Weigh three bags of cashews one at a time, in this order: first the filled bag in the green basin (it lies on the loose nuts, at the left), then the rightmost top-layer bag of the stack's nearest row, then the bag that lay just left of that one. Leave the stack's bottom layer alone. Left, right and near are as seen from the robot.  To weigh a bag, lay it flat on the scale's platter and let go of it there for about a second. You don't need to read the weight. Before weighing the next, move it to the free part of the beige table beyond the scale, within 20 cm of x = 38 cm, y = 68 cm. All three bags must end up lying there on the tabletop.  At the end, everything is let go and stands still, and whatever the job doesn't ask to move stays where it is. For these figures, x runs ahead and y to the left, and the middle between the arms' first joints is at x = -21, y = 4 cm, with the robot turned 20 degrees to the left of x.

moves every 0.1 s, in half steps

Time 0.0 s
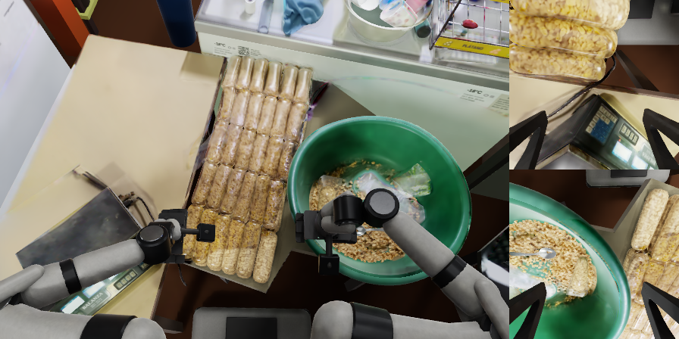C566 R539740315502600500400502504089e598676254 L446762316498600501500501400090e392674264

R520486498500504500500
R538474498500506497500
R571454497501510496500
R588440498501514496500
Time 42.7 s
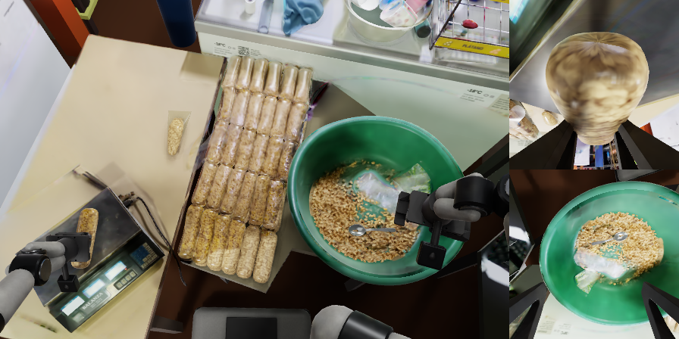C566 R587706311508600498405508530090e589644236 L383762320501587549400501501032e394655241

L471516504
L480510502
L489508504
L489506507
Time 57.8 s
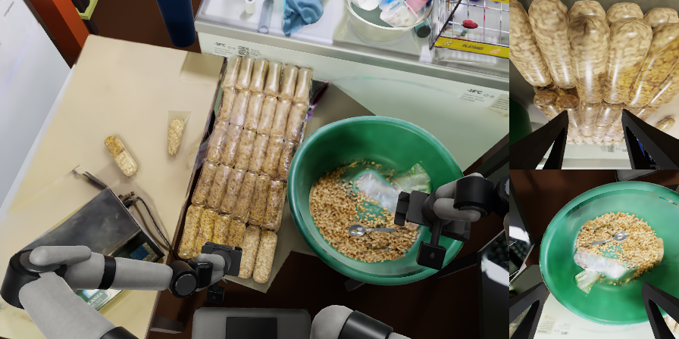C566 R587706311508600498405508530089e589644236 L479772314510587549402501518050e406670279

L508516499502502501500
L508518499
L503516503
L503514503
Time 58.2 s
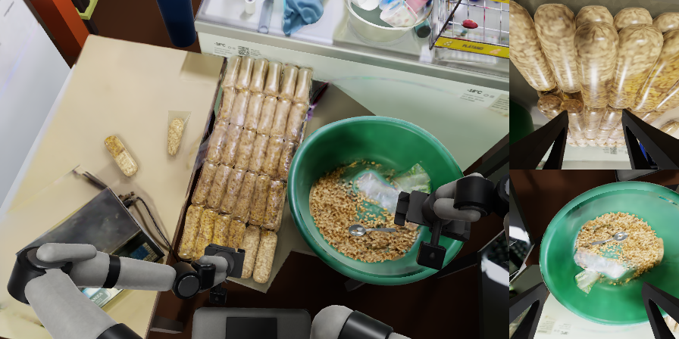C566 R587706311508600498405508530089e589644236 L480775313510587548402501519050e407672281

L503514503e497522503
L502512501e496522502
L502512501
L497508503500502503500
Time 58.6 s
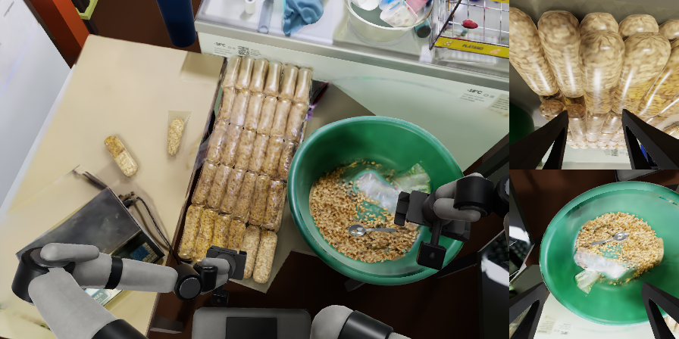C566 R587706311508600498405508530089e589644236 L481777312510587548402501519050e407675282

L498504506
L500502506
L499500507
L500500506
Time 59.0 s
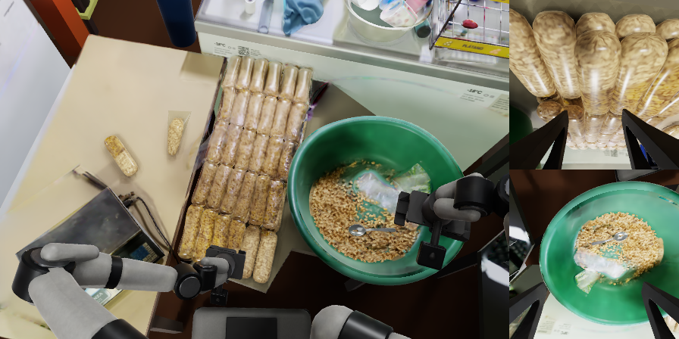C566 R587706311508600498405508530089e589644236 L480777313510587548402500519050e407675282

hold
hold
hold
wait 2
L504508514
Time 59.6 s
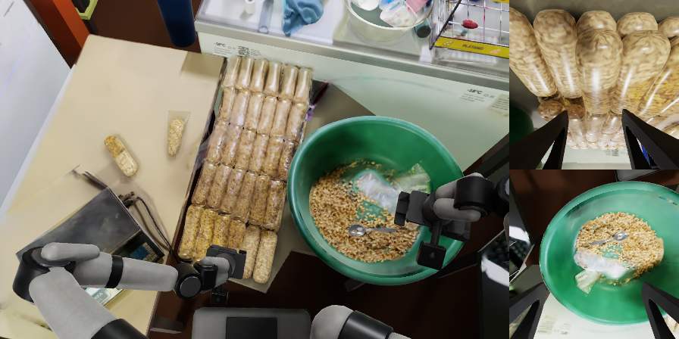C566 R587706311508600498405508530089e589644236 L481778313510587549402500520050e407676282

L507516526
L510520529
L510522522
L513522516
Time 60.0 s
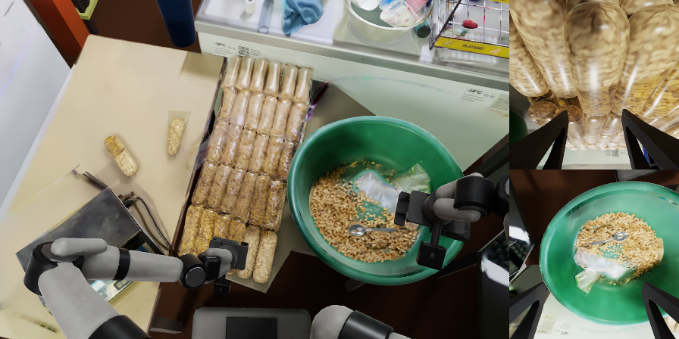C566 R587706311508600498405508530089e589644236 L482781320509586550402499520050e409679285

L511520512500502497500
L510522506
L509524508
L512522510
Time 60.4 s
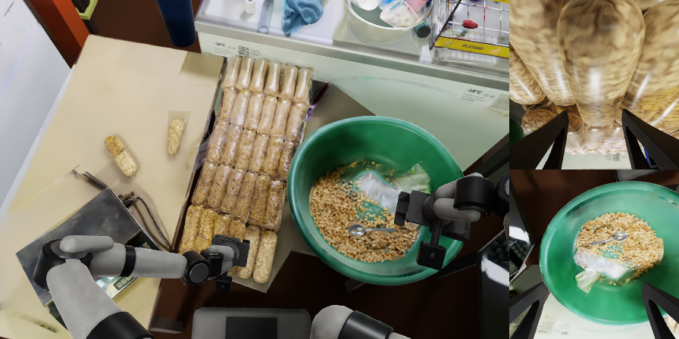C566 R587706311508600498405508530089e589644236 L483786323509586550402499520050e411683287

L516522509
L519524508
L521522510
L515512504500502497468
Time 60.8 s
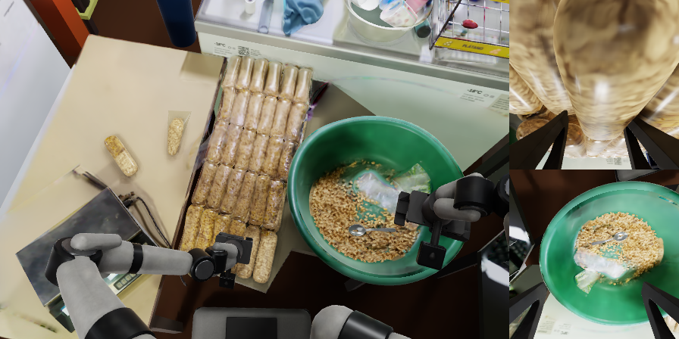C566 R587706311508600498405508530089e589644236 L484790325508586550402498520043e414687289

L511504496498502496468
L508500496498502496482
L508500496498502499489
L505500497498502499489
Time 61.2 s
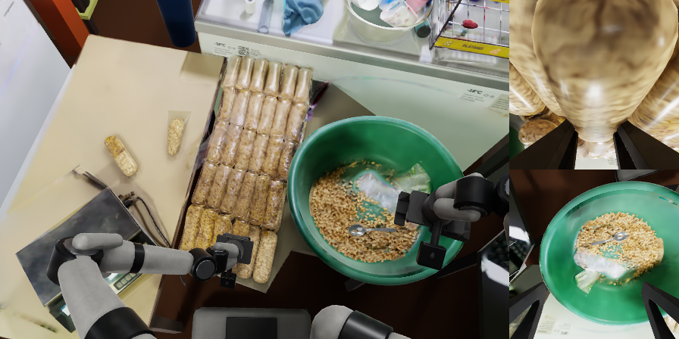C566 R587706311508600498405508530089e589644236 L485791325509586549402499520030e414687289

L504498498498500499489
hold
hold
L500464500
L496430499
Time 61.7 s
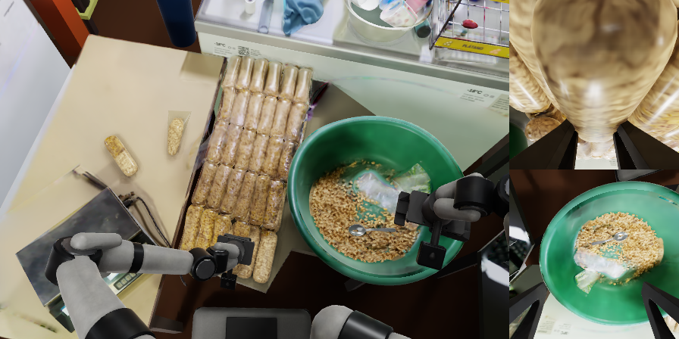C566 R587706311508600498405508530089e589644236 L486787323511587548402500522030e413684288

L471402510
L441398521
L452438517
L480478512
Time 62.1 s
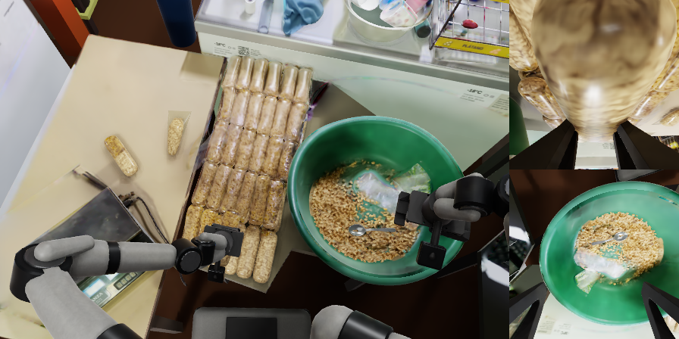C566 R587706311508600498405508530089e589644236 L479772326509586549402499521030e407671282

hold
L501502496
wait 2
L473482501
L445464506500496500490
L406444518502492501490
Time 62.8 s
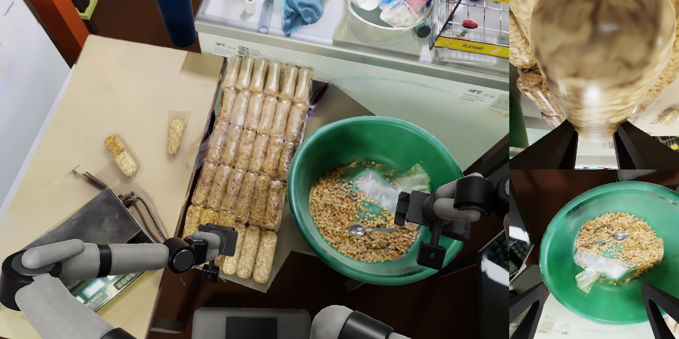C566 R587706311508600498405508530089e589644236 L474767326511587548402501521030e405666276

L391438521502490501490
L392436519502490501490
L399438517503490503490
L419450513503492500490
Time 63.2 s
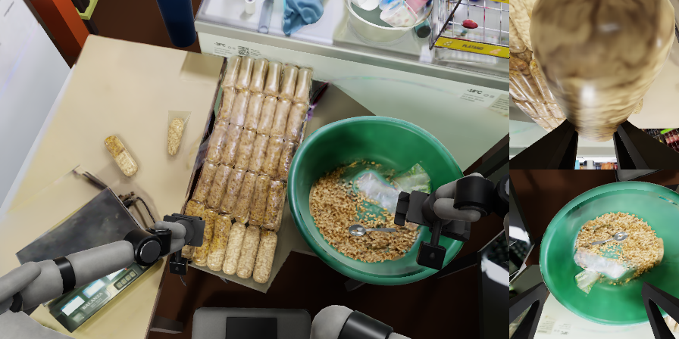C566 R587706311508600498405508530089e589644236 L454756329508587549401500515030e399656261

L434462510503494500490
L440474507
L435476508502494501490
L431480507502492501490
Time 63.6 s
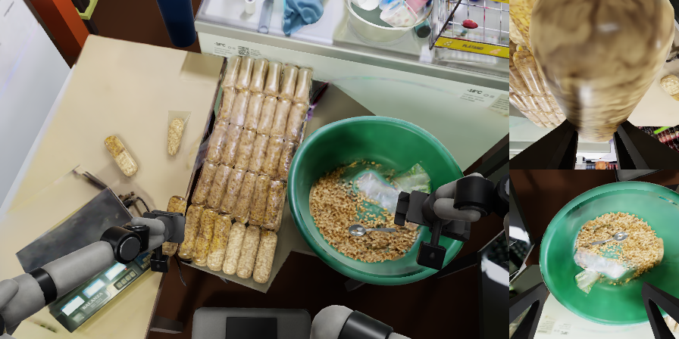C566 R587706311508600498405508530089e589644236 L444751330507587549401501513030e397653252

L432482506502494501490
L431488504500494503490
L429494500500494503490
L430500499
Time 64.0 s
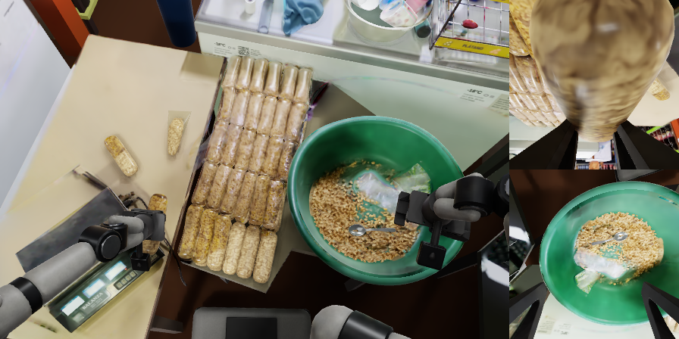C566 R587706311508600498405508530089e589644236 L432749330506587549401501510030e397652247

L432504497502494501490
L432506497502494501490
L434510494
L431514492500494503490
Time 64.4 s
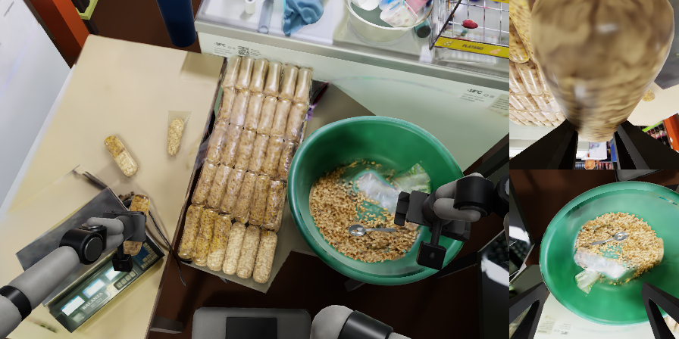C566 R587706311508600498405508530089e589644236 L420750330505587550400501508030e396652243

L432516490500494503490
L434514491
L431512494502494501490
L431512494502494501490
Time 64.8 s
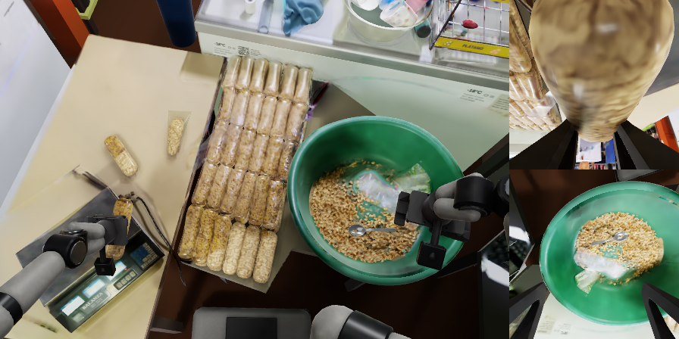C566 R587706311508600498405508530089e589644236 L408753328503587549400501506030e395653242

L436514493502494501490
L436514493
L436512493500496500490
L433512493502494501490
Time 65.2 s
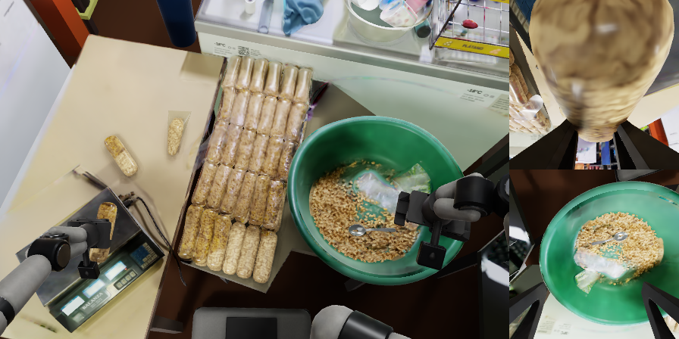C566 R587706311508600498405508530089e589644236 L396756327503587549400501503030e395654242

L433514493502494501490
L437518494
L440522497
L466512503
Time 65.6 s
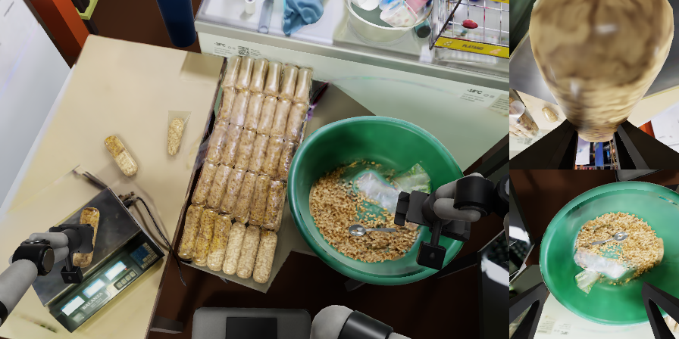C566 R587706311508600498405508530089e589644236 L385761324501587549400501500030e394656244

L476512503
L475514505503500503490
L468516504
L480510502
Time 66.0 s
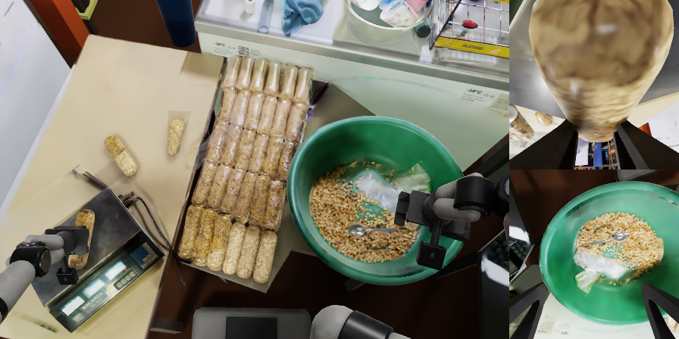C566 R587706311508600498405508530089e589644236 L381764324500587549400500500030e394657246

L486506504
L486506507
L484506507
L486508504
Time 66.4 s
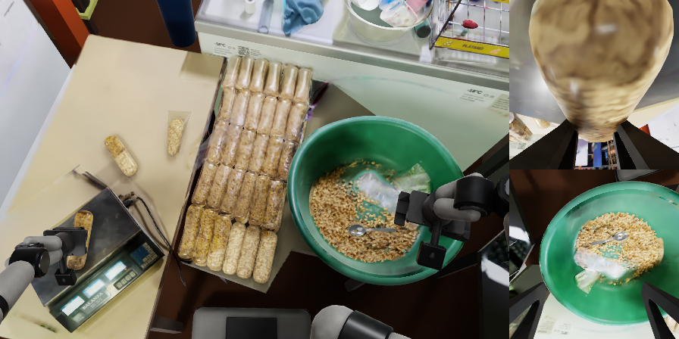C566 R587706311508600498405508530089e589644236 L379766324500587549400500500030e393659248

L488504505
L486502507
L488504505
L488504505
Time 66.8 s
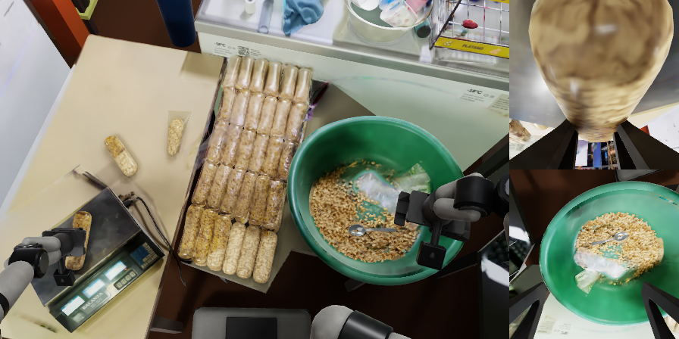C566 R587706311508600498405508530089e589644236 L377768324500587549400500500030e393660249

L493500505502500501529
L495496506502500501529
L495496506502500501519
L495498503
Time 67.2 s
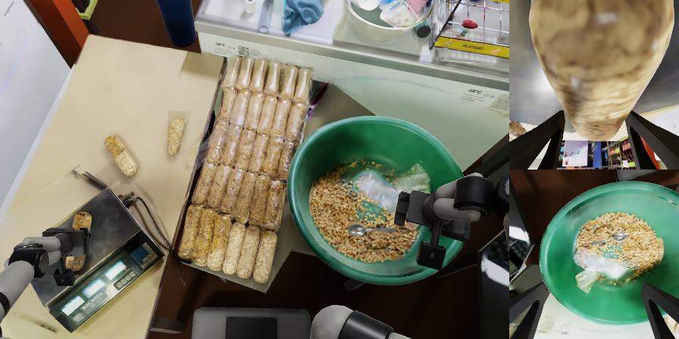C566 R587706311508600498405508530089e589644236 L377768324500587549400500500057e393660250

L495496503
L497496503
L497498503
hold
hold
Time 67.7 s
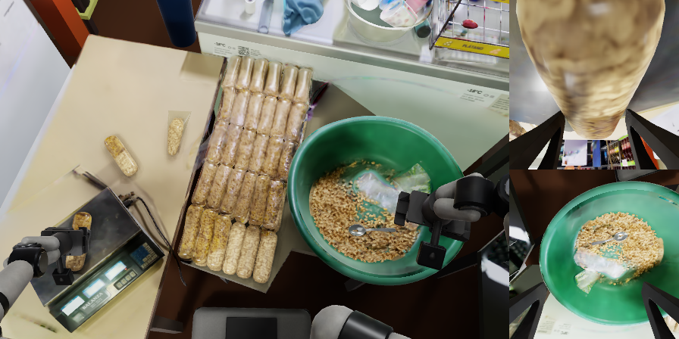C566 R587706311508600498405508530089e589644236 L376768325500587549400500500057e393660250

hold
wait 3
L500502484503500500500
L500504469508500499500
L499506452508500499500
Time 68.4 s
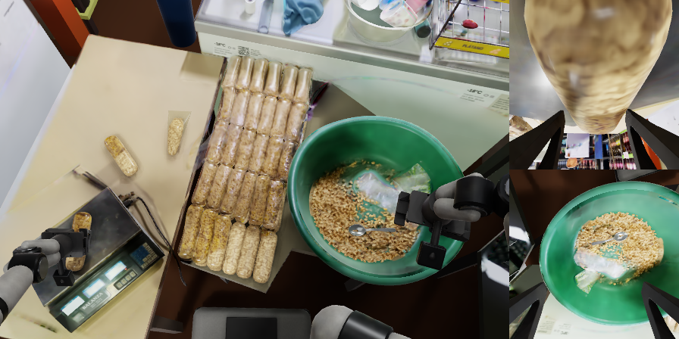C566 R587706311508600498405508530089e589644236 L377767323501584554400500501057e393659247

L493508447506498500500
L497504453506498500500
L501504456506498500500
L499506455508498499500
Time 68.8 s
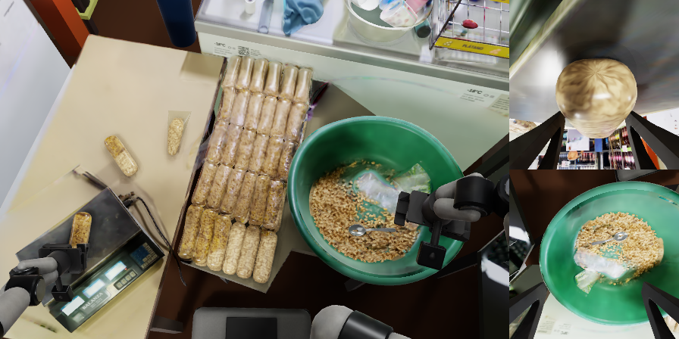C566 R587706311508600498405508530089e589644236 L376768315501581558400500501057e393658242

L496504455508498499500
L498506465503498500461
L500504484500498500461
L501502496500500500476
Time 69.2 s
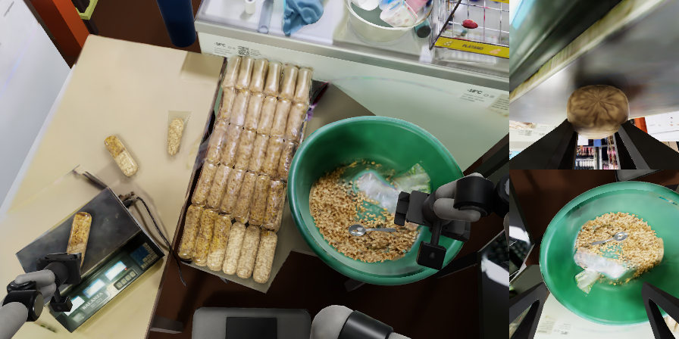C566 R587706311508600498405508530089e589644236 L376769310500580560400500501030e393658239

L501502498500500500489
L500502497500500500489
L500502497500498500489
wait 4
L507482514498496499490
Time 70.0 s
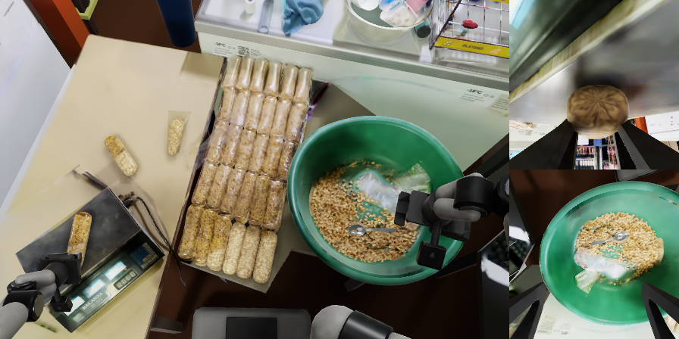C566 R587706311508600498405508530089e589644236 L376768310500580560400500501030e393658238

L514462530498494499490
L517436551502492501490
L511416567505488504490
L502442544504492501490
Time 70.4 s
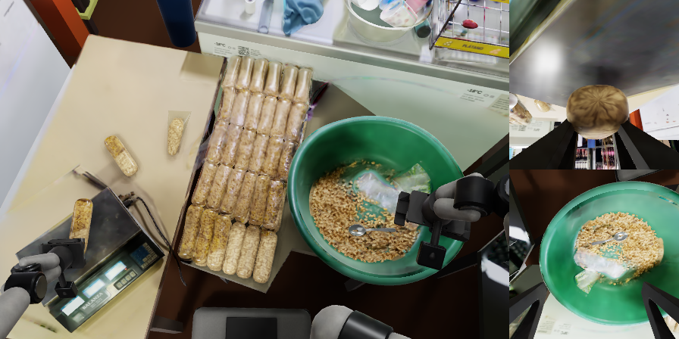C566 R587706311508600498405508530089e589644236 L381758319497580559400500496030e394655235

L496476517
L493500496
L491500495
L491498498
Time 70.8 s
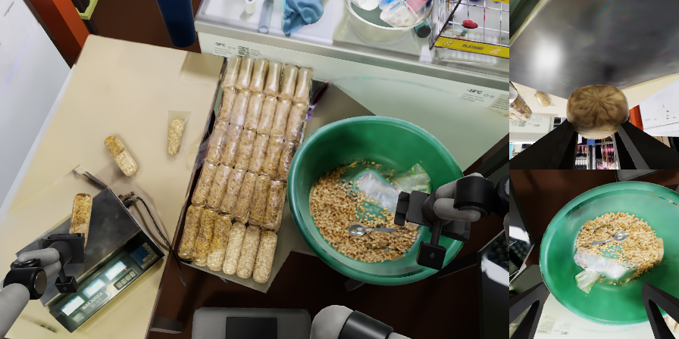C566 R587706311508600498405508530089e589644236 L381756320497580560400500495030e394654234

L493498499
L497498500
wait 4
L510496519500496500490
L519492540500494500490
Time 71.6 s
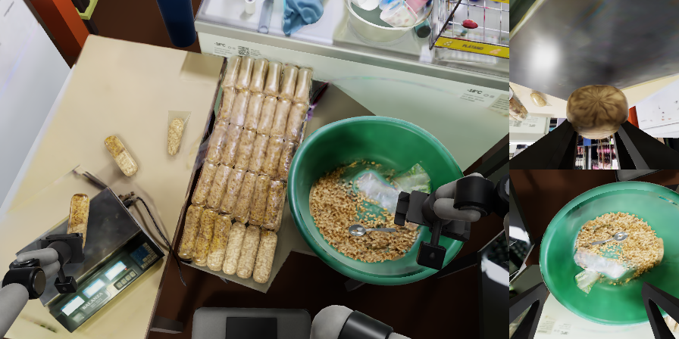C566 R587706311508600498405508530089e589644236 L380756320495581559400500491030e394654235

L526488556500494503490
L533484567502496501490
L533488560500496500490
L532492555500496500490
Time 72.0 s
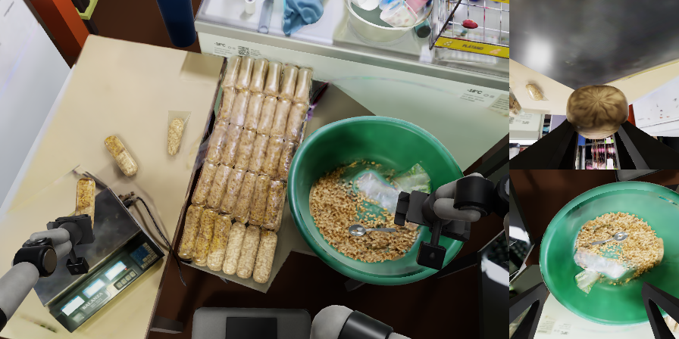C566 R587706311508600498405508530089e589644236 L385754332493580559401500487030e394655241

L530492557500496500490
L528492557499494502490
L527494554500494503490
L530494554502494501490
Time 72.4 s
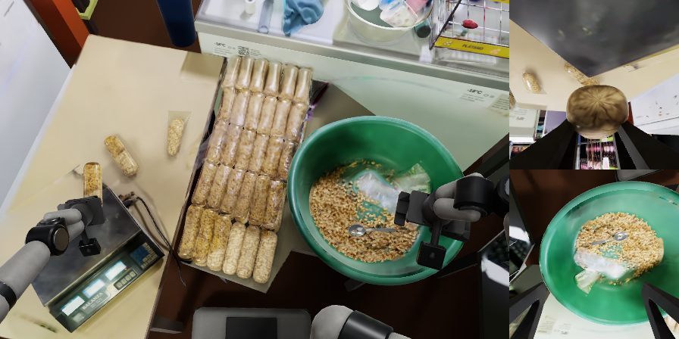C566 R587706311508600498405508530089e589644236 L390751343489580559402500482030e395655248

L527496554500494500490
L529498556499494502490
L532504555499494502490
L536508554500494500490
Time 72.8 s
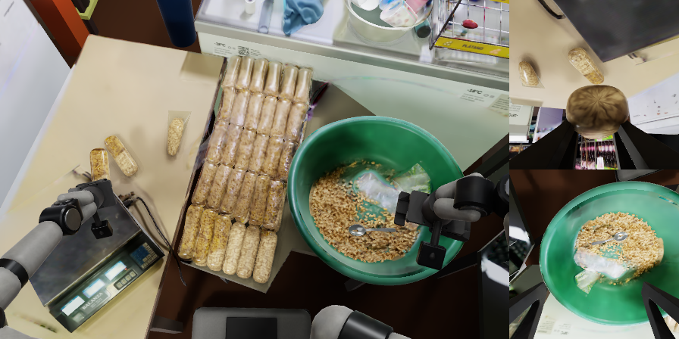C566 R587706311508600498405508530089e589644236 L395751353486580558403500477030e396657257

L533514551500492500490
L534518550499492502490
L534520552500492500490
L538524551500492500490
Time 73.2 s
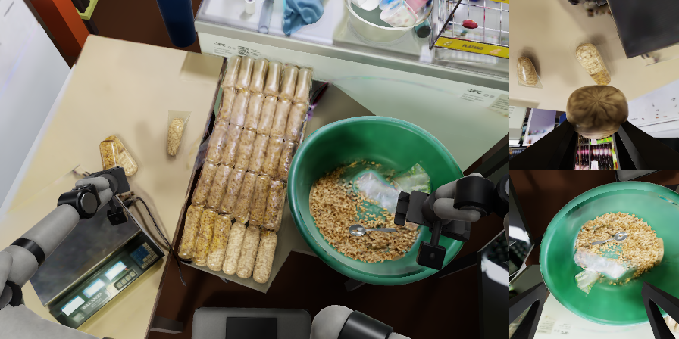C566 R587706311508600498405508530089e589644236 L400755362482581556404500470030e398661266

L535528548502492501490
L535532545502492501490
L535534542500492500490
L535536540500492500490
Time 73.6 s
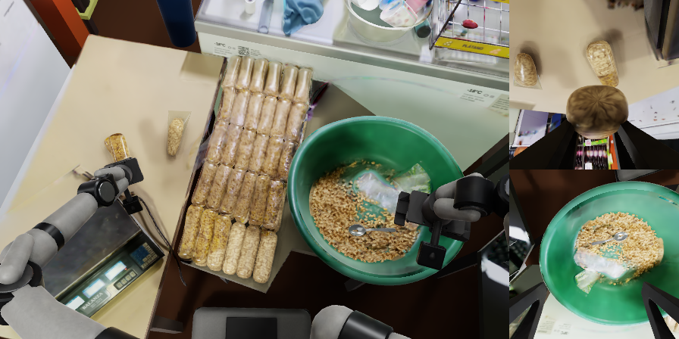C566 R587706311508600498405508530089e589644236 L405761371478580555407499465030e401667275

L535538540500492500490
L536538541500492500490
L536536541502490501490
L537538539503490500490
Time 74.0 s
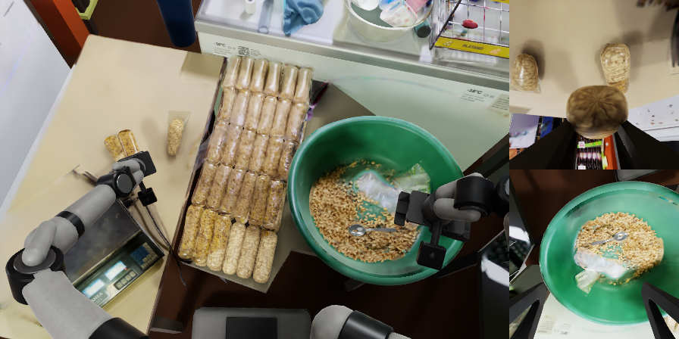C566 R587706311508600498405508530089e589644236 L410768378474580554409499458030e406675283

L534542537501492498490
L529544537500492500490
L521546534500494500490
L520548532500494500490
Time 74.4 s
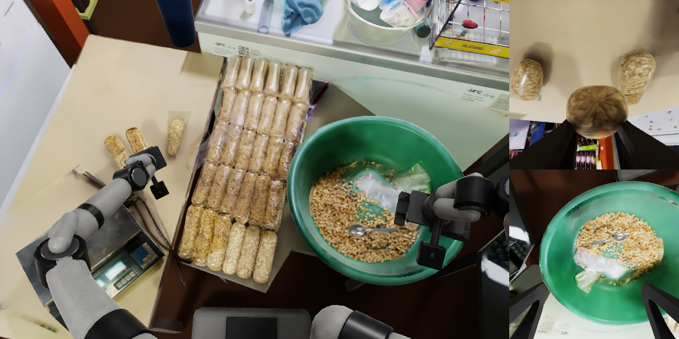C566 R587706311508600498405508530089e589644236 L413776385471580553412500453030e412683289

L514548530
L512550526500498500490
L510550522
L511546517500500497490
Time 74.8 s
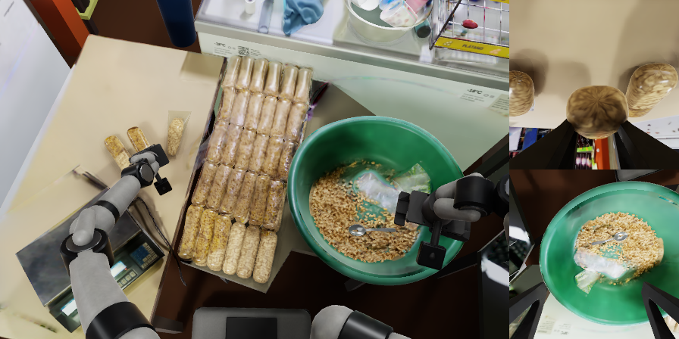C566 R587706311508600498405508530089e589644236 L412785391469580552414499450030e418692294

L512534510
L512526510
L510520513
L508520512
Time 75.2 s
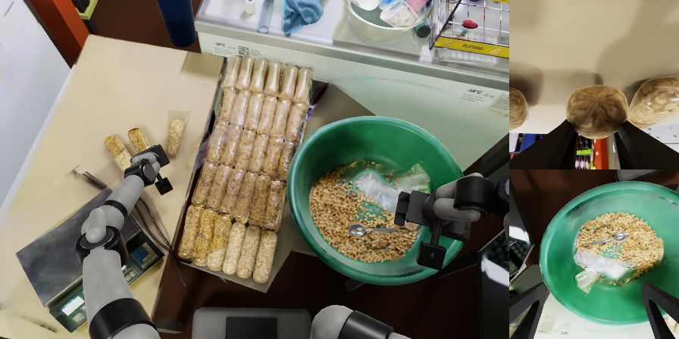C566 R587706311508600498405508530089e589644236 L411789393469580552414500449030e423696297

L512520507500500500490
L513516506
L513514506
L510508506
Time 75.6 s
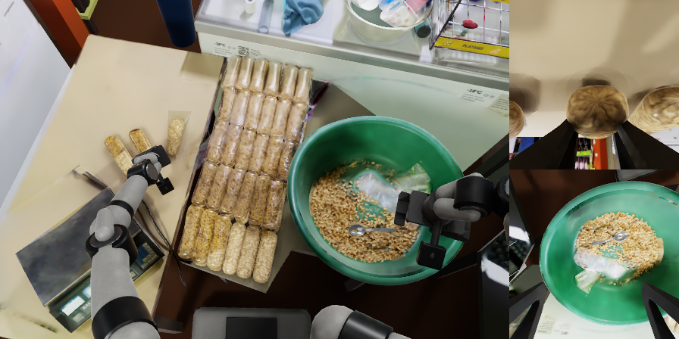C566 R587706311508600498405508530089e589644236 L411792394468580552414499448030e426699298

L510506503498502499536
L513504500498502499536
L513502500501502498525
L510502501501502498506
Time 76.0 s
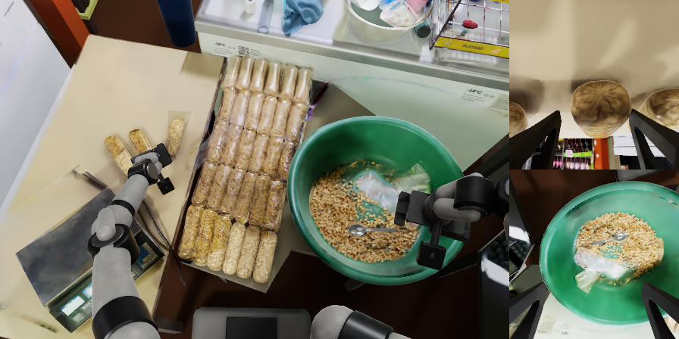C566 R587706311508600498405508530089e589644236 L412792394469580551414499449064e427699298

L506502502
hold
L504502501
L501502498
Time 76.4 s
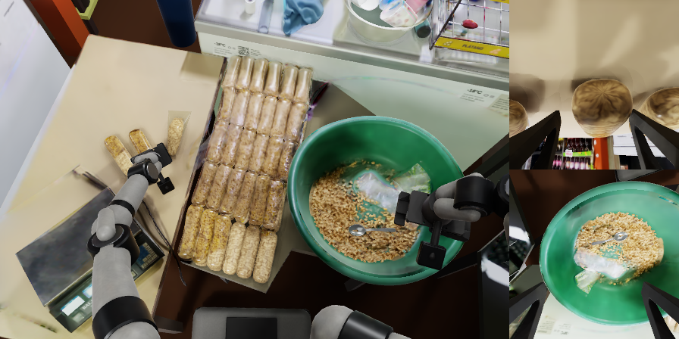C566 R587706311508600498405508530089e589644236 L412792394469580552414500449064e427699298

L498502496
L492502494
L491500495
L493500499
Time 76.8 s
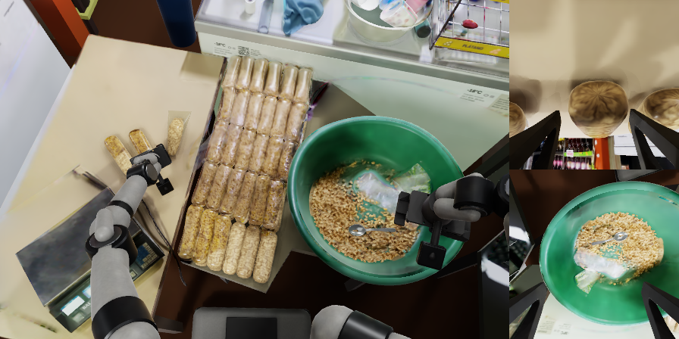C566 R587706311508600498405508530089e589644236 L411792393469580552414500450064e425698297

hold
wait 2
L507476480
L512452461
L503422450499500502500
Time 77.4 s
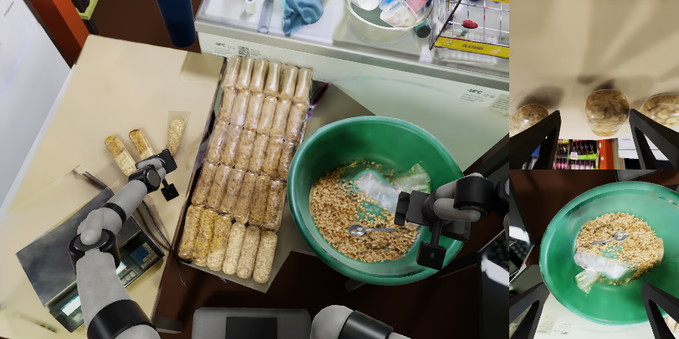C566 R587706311508600498405508530089e589644236 L417788387473581551412501452064e418692294

L489400451500498503500
L497396453492502501500
L515400458485506496500
L525398461484510494500
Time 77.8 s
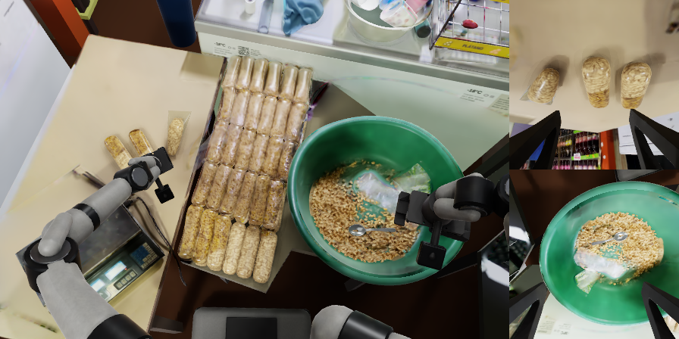C566 R587706311508600498405508530089e589644236 L421768378477585547411501455064e409676286

L528400461484512494500
L509442474491506498500
L492480491
L491508489
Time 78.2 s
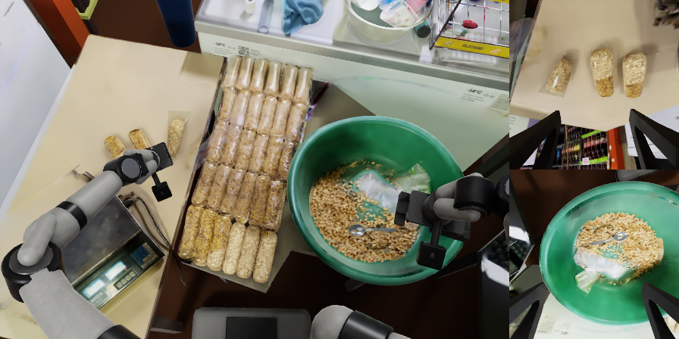C566 R587706311508600498405508530089e589644236 L424758375481588544409501459064e407667282

L495508490
L495504496
L495502496
L495502496
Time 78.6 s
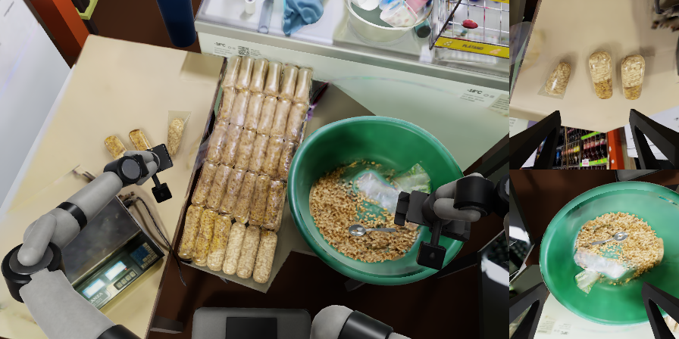C566 R587706311508600498405508530089e589644236 L423758374481588544409500459064e407668282

L497502497
hold
hold
hold
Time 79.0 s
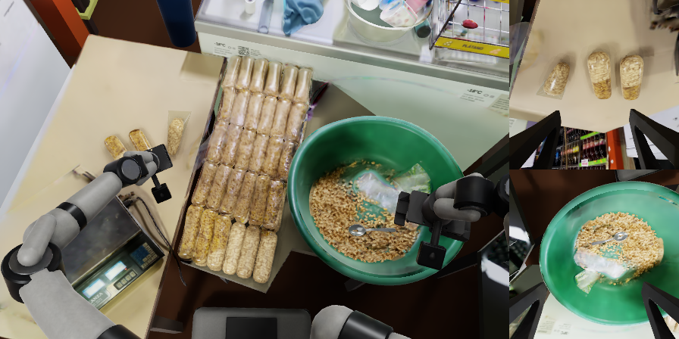C566 R587706311508600498405508530089e589644236 L423758374480588544409500459064e407668282

hold
hold
hold
hold
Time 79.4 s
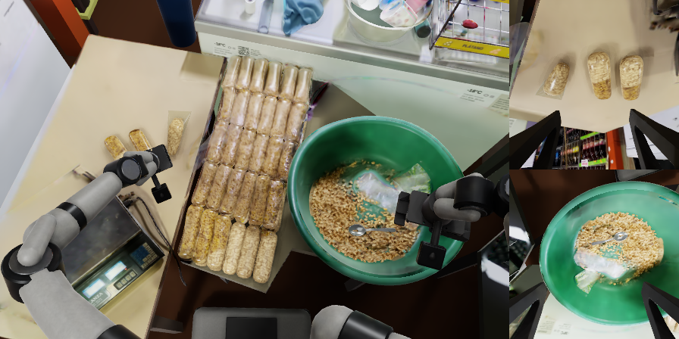C566 R587706311508600498405508530089e589644236 L423758374480588543409500459064e407668282

hold
hold
hold
hold
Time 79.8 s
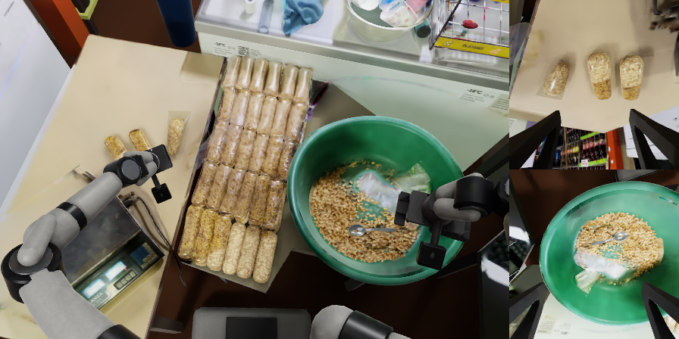C566 R587706311508600498405508530089e589644236 L423758374480588543409500459064e407668282

done
